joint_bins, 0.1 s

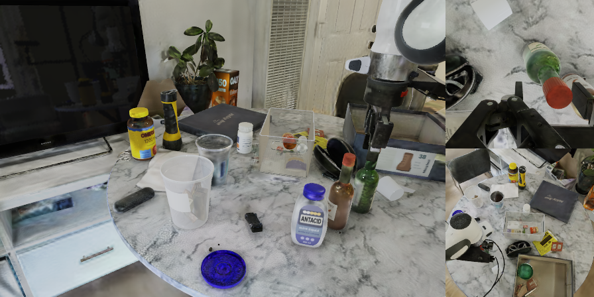R joints -5 0 1 -158 0 161 -38, 385 -27 156, 0 0 -100, -56 83 0, 57. Camera 149 607 458, 69 -57 -45, -64 -77 0

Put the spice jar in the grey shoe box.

128 128 128 128 128 128 128 163
